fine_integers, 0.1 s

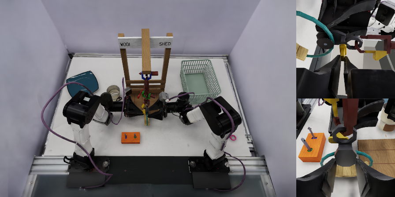R 255 -4 101, -4 100 -8, 100 4 -4, 33. L 242 44 130, 1 -100 0, 8 0 100, 5. Camera -165 14 956, 51 -1 -86, 0 -100 1
25549,-445,10122,-12540,-12533,-11120,3349,24210,4406,13018,15703,764,-540,542

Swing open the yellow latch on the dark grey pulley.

25549,-445,10122,-12540,-12533,-11120,0,24238,4406,13034,15689,760,-509,2188
